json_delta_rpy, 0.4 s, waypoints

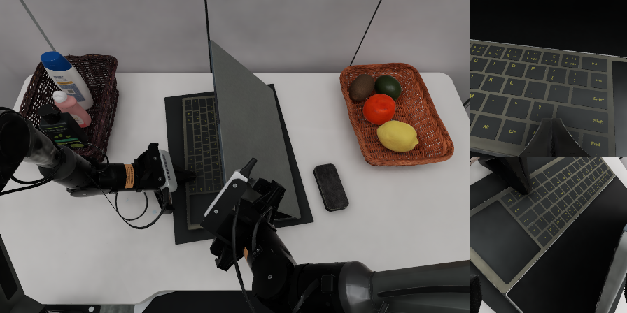R 204 -4 134, 71 25 -66, 66 -57 50, 100. L 316 102 28, 26 -80 -54, -95 -31 -1, 0. Camera -3 2 688, 49 0 -87, 0 -100 0

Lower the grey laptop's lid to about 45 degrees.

{"right": {"position": {"x": 1.5, "y": -1.7, "z": -11.5}, "rotation": {"roll": -4.5, "pitch": -2.7, "yaw": 0.9}}, "left": {"position": {"x": -3.1, "y": 2.6, "z": -6.7}, "rotation": {"roll": 1.4, "pitch": 0.7, "yaw": -0.2}}}
